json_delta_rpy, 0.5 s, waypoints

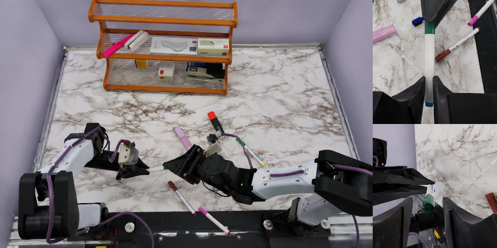R 160 79 129, 59 73 -34, -1 -42 -91, 42. L 160 163 101, -4 -94 -33, -100 4 0, 12. Camera -159 46 962, 49 -1 -87, -2 -100 0

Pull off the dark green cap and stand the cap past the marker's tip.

{"right": {"position": {"x": 0.0, "y": -6.4, "z": 1.5}, "rotation": {"roll": -0.1, "pitch": 0.0, "yaw": -0.1}, "grip": 0.00}, "left": {"grip": 0.00}}
